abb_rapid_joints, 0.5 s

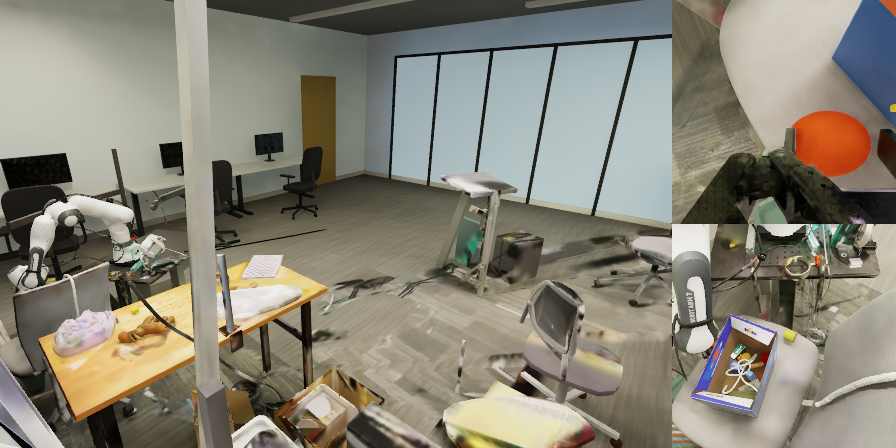R joints -10 60 -19 -109 38 141 -3, 390 -244 -289, -26 24 -94, 83 56 -8, 64. Camera 2013 1873 1003, -93 -17 -34, -18 98 0
MoveAbsJ [-10.5,59.6,-19.4,-109.4,38.3,140.7,-2.8], vmax, fine, tool0;
g_MoveTo 63.6;

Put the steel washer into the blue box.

MoveAbsJ [-5.9,45.6,-25.6,-118.0,33.8,132.9,-2.1], vmax, fine, tool0;
g_MoveTo 32.8;
